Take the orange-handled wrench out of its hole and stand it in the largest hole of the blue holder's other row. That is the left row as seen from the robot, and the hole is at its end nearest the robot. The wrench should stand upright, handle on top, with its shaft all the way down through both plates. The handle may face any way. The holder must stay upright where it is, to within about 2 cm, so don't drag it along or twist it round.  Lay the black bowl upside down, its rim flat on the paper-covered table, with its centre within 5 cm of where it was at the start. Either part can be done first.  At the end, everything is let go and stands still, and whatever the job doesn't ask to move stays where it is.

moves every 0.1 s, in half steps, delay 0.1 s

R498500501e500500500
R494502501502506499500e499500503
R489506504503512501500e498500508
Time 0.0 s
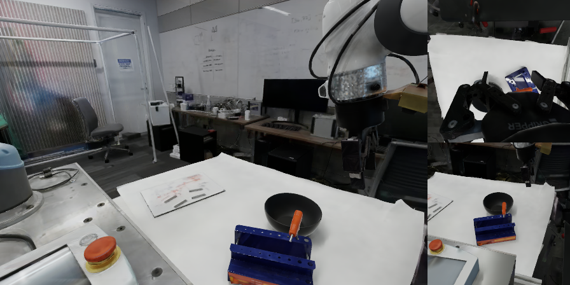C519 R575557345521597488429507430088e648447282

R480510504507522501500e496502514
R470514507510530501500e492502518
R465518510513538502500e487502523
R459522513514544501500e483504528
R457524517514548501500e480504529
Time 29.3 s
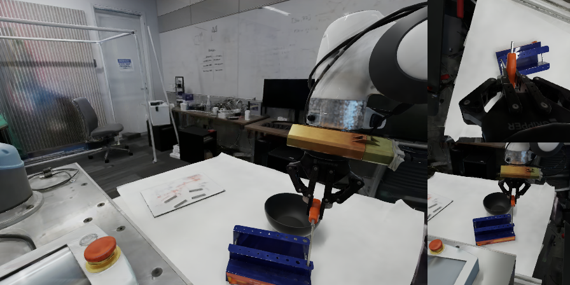C519 R548571339490599490414497551018e644449291

R499546498
R500548500
R498540501
R499534503
R497530504
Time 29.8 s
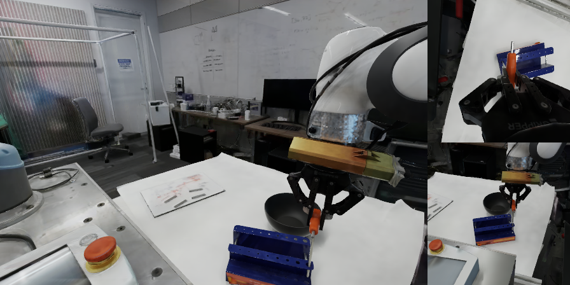C519 R549576337490599489414497551018e641449291

R497528504
R497528504
R499530503
R499528503
R499526503
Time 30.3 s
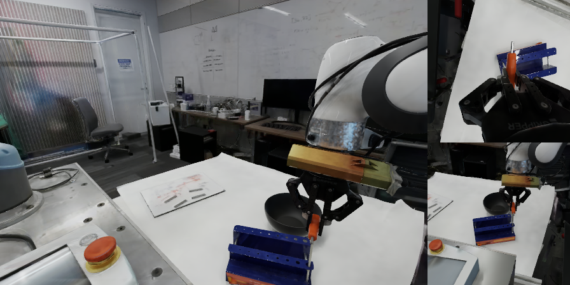C519 R549579337490599489414497551018e639449291

R499522503
R500516504
R498514505
R498512505
R498512505
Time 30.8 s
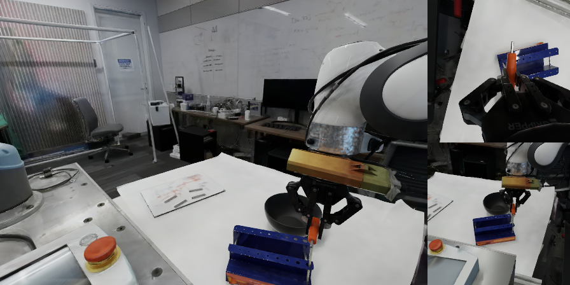C519 R549581337490599489414497551018e637449291

R499510503
R499508503
R496504502
hold
R496498502
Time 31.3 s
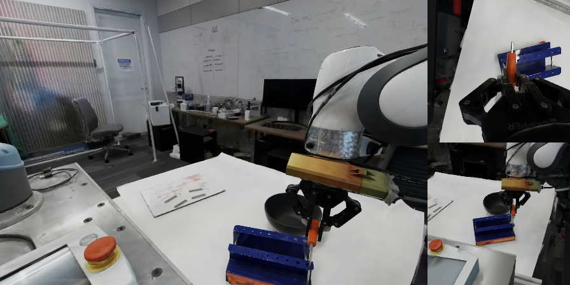C519 R549583337491599490414497551018e636450291

R496496502
R498496501
hold
hold
hold
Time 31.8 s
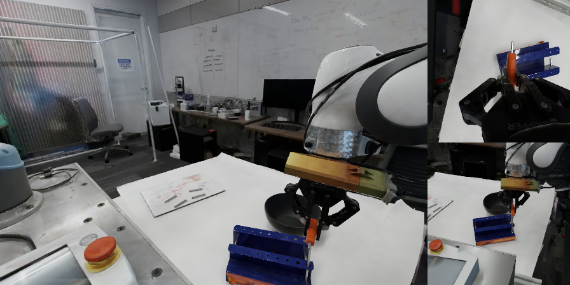C519 R548582338491599490414497551018e635450291

hold
R502508495
R501516493504500498490
R500524488507500496490
R499530487511500496490
R499532487514502497490
R501532490514502497490
R503524494511502499490
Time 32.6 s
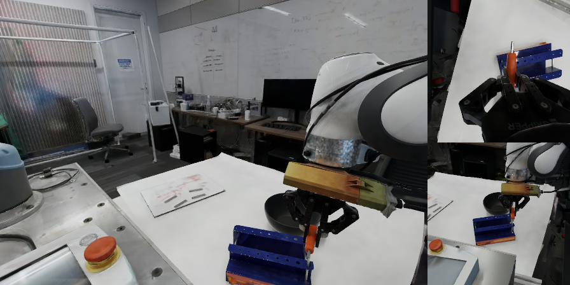C519 R547586336492599493413496550018e633450291

R504518495508502498490
R505512497506504499490
R505508497504504500490
R505504497504504500531
R505504497504504500531
